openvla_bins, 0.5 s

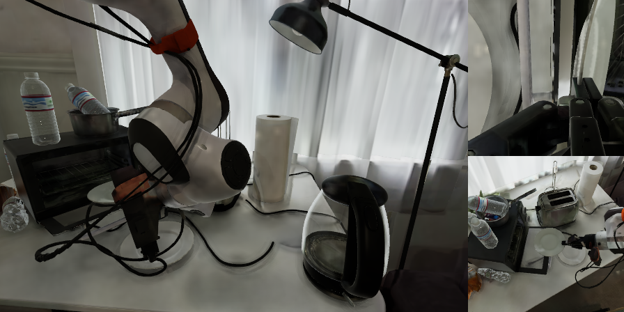R -226 94 567, -68 23 70, -32 -95 1, 4. Camera 403, 2 -95 -33

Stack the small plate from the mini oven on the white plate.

168 139 104 126 129 125 1
